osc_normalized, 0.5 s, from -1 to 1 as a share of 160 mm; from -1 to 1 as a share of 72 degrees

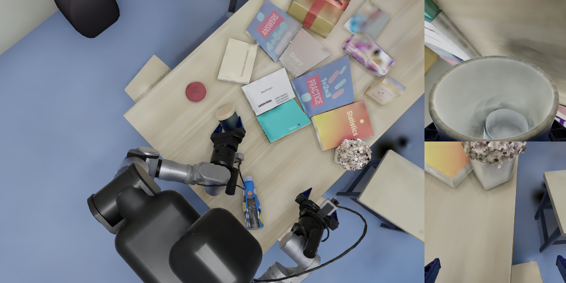R 429 -229 121, 78 10 -62, 13 -99 0, 103. L 401 221 65, 74 45 -50, -67 51 -54, 77. Camera 154 71 1423, 10 10 -99, 72 -69 0

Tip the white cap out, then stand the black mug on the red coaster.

[0.000, 0.000, 0.000, 0.000, 0.000, 0.000, -1.00, 0.002, -0.007, 0.003, 0.034, -0.002, -0.005, 0.30]
